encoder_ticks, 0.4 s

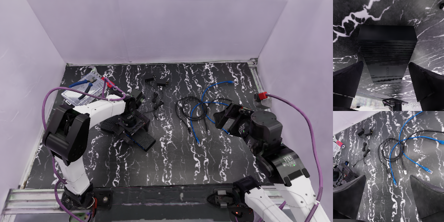R joints 20 34 47 -37 12 32, 228 -235 249, 91 12 -39, -5 -91 -40, 86. L joints -29 108 73 -55 -1 -79, 269 113 22, -1 1 -100, 76 -64 -1, 86. Camera -117 -14 843, 53 -1 -84, -2 -100 0
2281,2433,2584,1632,2184,2408,86,1717,3281,2875,1422,2041,1145,86

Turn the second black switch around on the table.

2281,2433,2584,1632,2184,2408,86,1717,3281,2875,1422,2041,1145,46
